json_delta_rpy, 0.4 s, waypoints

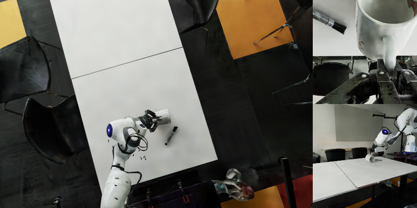R 641 -112 128, -5 -74 -67, 100 -7 0, 14. Camera 613 -89 1557, 8 -2 -100, -31 -95 0

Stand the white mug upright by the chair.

{"arm": {"position": {"x": -1.9, "y": 16.5, "z": 34.7}, "rotation": {"roll": 4.5, "pitch": -0.6, "yaw": 0.6}, "grip": 0.00}}
